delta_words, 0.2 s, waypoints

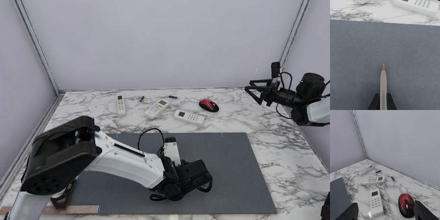R 314 445 651, -82 -1 57, 56 19 81, 68. L 15 613 428, -2 57 82, 100 -5 6, 7. Camera 656, -1 65 76, 100 1 0

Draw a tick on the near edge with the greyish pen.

R right 0 tipaway 0 open 1 L left 6 down 13 near 8 cw 1 tipleft 2 close 7
